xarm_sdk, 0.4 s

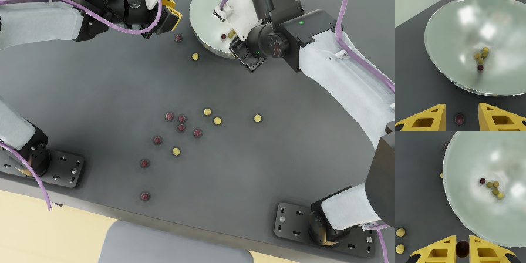R 297 -65 152, 37 40 -84, 85 -52 13, 7. L 368 93 121, 54 -64 -55, -76 -65 0, 24. Camera -157 -78 858, 34 7 -94, 23 -97 0
right.set_servo_cartesian([297.5, -65.0, 152.0, 171.2, -32.2, 63.2])
right.set_gripper_position(60)
left.set_servo_cartesian([367.9, 93.0, 121.4, 179.8, -56.9, -49.6])
left.set_gripper_position(216)

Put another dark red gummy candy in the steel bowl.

right.set_servo_cartesian([398.3, -36.7, 94.1, 178.4, -26.6, 40.0])
right.set_gripper_position(15)
left.set_servo_cartesian([353.5, 124.8, 86.3, 191.6, -64.4, -65.8])
left.set_gripper_position(221)
